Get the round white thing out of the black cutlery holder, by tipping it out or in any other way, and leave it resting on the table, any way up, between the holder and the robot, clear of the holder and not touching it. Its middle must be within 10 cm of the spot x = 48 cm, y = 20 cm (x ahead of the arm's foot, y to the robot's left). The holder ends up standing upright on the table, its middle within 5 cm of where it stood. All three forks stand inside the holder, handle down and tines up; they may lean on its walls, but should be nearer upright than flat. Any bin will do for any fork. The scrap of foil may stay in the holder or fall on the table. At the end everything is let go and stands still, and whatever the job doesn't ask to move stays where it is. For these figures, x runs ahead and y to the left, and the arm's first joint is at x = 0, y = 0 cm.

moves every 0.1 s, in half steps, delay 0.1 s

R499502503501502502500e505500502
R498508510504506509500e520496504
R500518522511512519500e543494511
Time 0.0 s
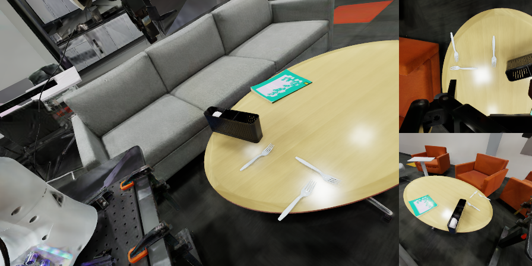C538 R463529373523595478466529589087e370429305

R498530538517520532500e573490518
R502540555523528544500e605490530
R508552567526536554500e633494543
R515564577526542563500e658504558
R524576584525548570500e677518573
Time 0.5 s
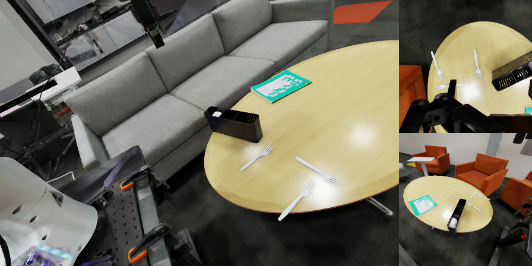C538 R463536380498600491478509597087e383429309

R536588589522554574500e687536590
R552604590520558575500e689558605
R569618589517560572500e688580616
R584632584514562566500e683604623
R598646575510560559500e668626628
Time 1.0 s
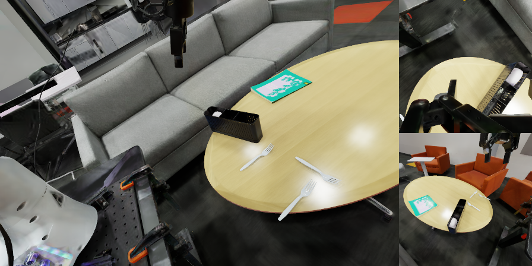C538 R470555394457589515517492598087e411437323

R609658566507558552500e649646631
R616666553503554543500e630662629
R618670543499548531500e608674624
R617668535499540521500e585680614
R609660530497532512500e563680605
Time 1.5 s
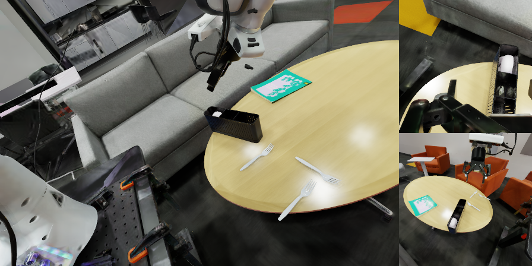C538 R489584401446575537555498583087e433460342

R597650527496524506500e547678593
R585636526496516502500e531670578
R569622525496508500500e519658564
R555606523496502497500e511642550
R541588520e507622539
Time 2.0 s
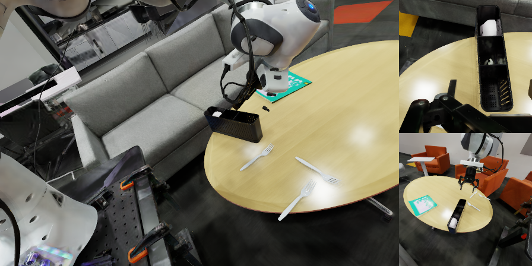C538 R504608404451575544567500574087e440485356

R529568519496496497500e502598528
R519546513e501570517
R513526509e502544508
R507510506
R504502505
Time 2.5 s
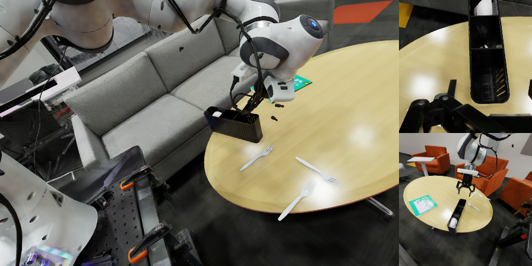C538 R507617406452577542566500575087e440498360

R504498503
hold
hold
hold
hold
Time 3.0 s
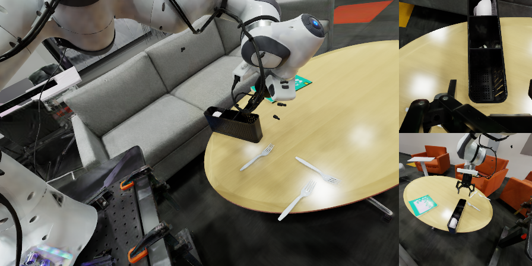C538 R507617406452577542566500575087e440499360

hold
hold
hold
hold
hold
